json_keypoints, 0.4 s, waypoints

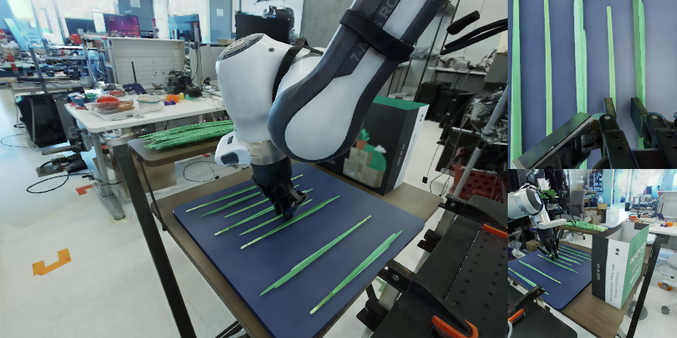R 588 99 30, -1 -36 -93, -100 0 2, 23. Camera 290 437 361, 68 -57 -46, -62 -78 4
{"arm": {"points": [589.3, 142.5, 141.7, 609.3, 99.0, 29.6, 566.2, 98.8, 30.3]}}

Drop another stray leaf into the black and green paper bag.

{"arm": {"points": [593.9, 143.3, 147.9, 614.9, 98.4, 36.6, 572.2, 98.6, 36.6]}}
